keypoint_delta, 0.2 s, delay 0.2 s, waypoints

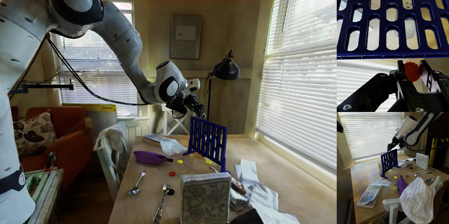R 178 208 843, 60 72 35, -50 -1 87, 29. Camera 484, 0 22 97, 100 -1 0

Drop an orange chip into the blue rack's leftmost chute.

R500506509486500526514501476
